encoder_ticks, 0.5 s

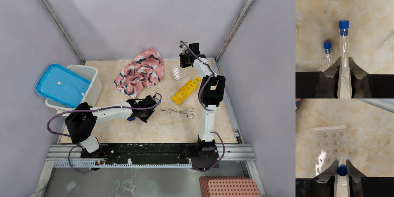R joints 3 134 117 -28 -12 -13, 604 -259 96, 69 23 -69, 32 -95 1, 11. L joints -56 99 61 -29 -5 -11, 203 14 37, 27 -29 -92, -70 -72 1, 11. Camera -107 -23 859, 48 3 -87, 0 -100 -3
2083,3569,3380,1734,1917,1905,11,1406,3170,2743,1714,1996,1920,11

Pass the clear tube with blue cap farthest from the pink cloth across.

2077,3576,3373,1729,1913,1902,26,1532,3068,2725,1855,2141,2044,0
